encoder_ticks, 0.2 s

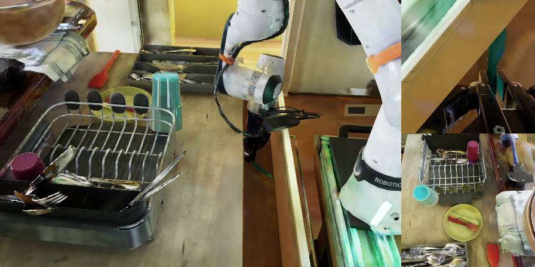R joints -27 44 -17 -133 73 152 -65, 274 -284 -183, 10 26 -96, 71 66 25, 14. Camera 339 601 636, 9 -77 -63, -99 -11 0
1744,2544,1860,536,2878,3774,1307,14

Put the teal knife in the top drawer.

1745,2555,1858,549,2877,3784,1313,0
